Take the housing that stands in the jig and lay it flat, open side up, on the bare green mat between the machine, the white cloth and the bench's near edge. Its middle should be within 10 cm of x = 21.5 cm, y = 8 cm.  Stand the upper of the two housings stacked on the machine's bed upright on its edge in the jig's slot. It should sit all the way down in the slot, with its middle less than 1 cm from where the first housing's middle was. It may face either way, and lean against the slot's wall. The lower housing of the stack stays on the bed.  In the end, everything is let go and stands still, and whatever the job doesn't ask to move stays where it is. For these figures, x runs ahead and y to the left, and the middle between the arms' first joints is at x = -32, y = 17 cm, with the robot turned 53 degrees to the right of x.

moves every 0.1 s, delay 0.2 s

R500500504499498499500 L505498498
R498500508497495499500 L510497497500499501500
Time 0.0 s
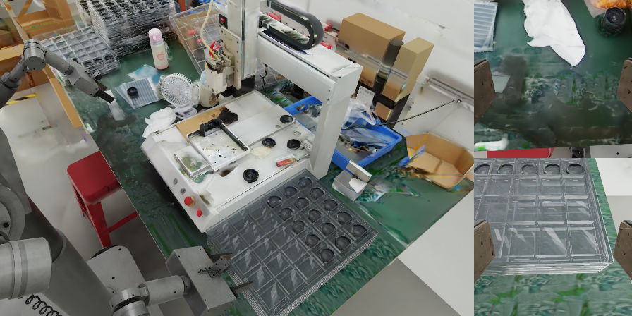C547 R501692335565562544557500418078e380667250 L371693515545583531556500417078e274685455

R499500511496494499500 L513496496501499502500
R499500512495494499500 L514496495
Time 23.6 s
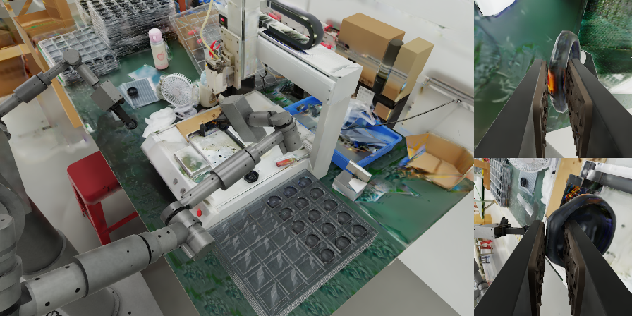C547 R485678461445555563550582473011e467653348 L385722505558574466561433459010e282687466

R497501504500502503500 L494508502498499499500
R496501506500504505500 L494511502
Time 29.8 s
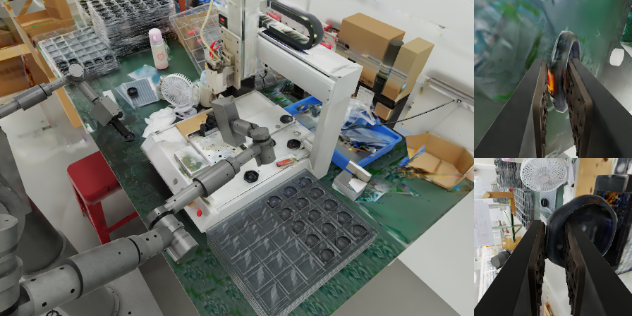C547 R475686475447542574528591469011e457659349 L379741508561570463560429463010e279687463

R499502501e504500497 L500502500
R499502501e504500497 L500502500
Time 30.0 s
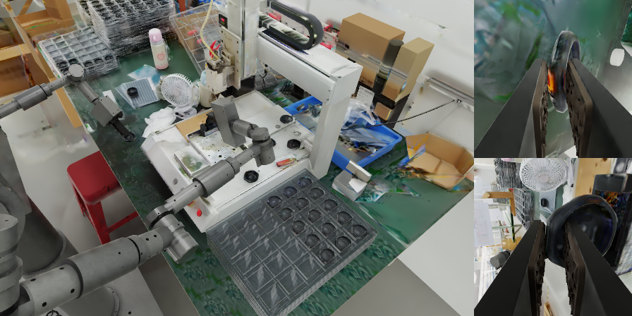C547 R475686475447542574528591469011e457659349 L379742508561570463560429463010e279687463

R500502501
R500502501 L500501500
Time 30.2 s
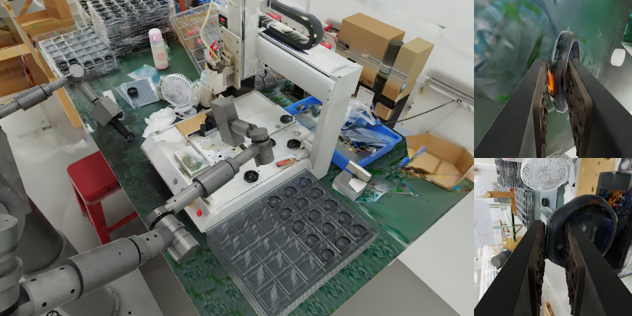C547 R474687475447541574528591469011e457659348 L379742508561570463560429463010e279687463

R499502501 L500502500
R499502501
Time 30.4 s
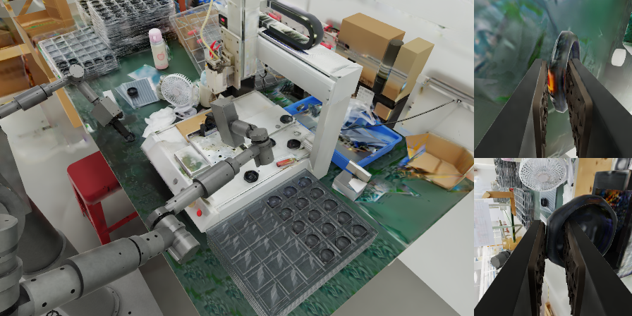C547 R474687475447541574527591469011e457659348 L379742508561570463560429463010e279687463

R500502500
R500502500 L500501500
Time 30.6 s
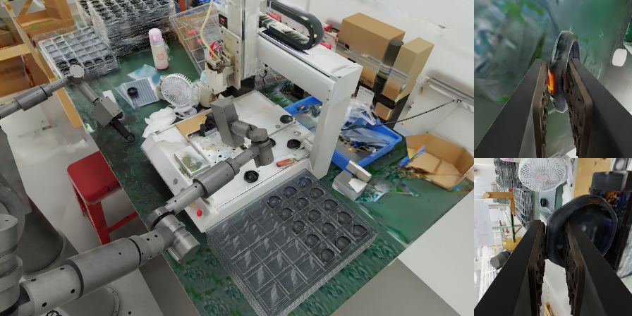C547 R474688476447541574527591469011e457659348 L379742508561570463560429463010e279687463

R500502500 L500502500
R500502500
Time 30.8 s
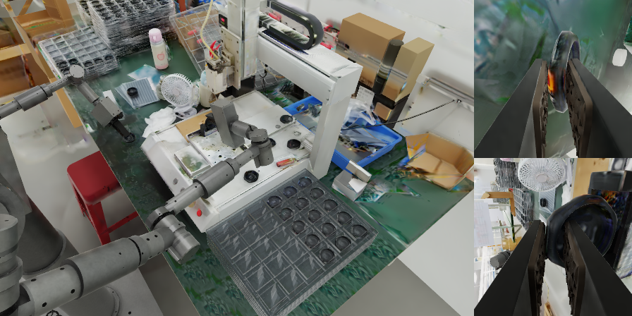C547 R474688476447541574527591469011e457659348 L379743508561570463560429463010e279687462

R501502500 L500501500
R500502500 L500502500
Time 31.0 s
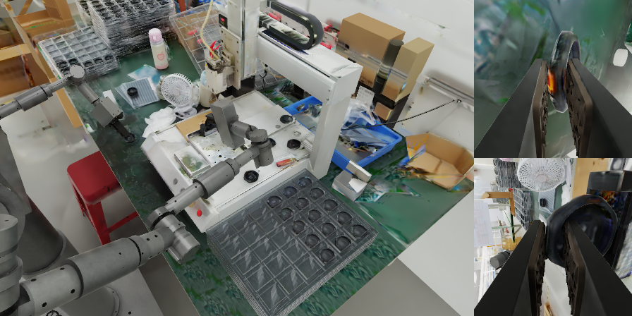C547 R474689476447541574528591469011e457659348 L379743508561570463560429463010e279687462

R500502500
R500502500
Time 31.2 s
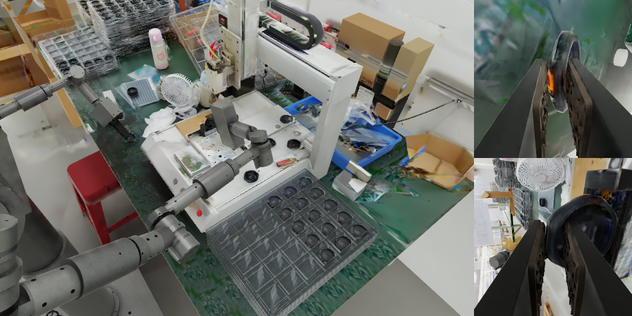C547 R474689476447541574528591469011e457659348 L379743508561570463560429463010e279687462

R500502500 L500502500
R500502501 L500502500
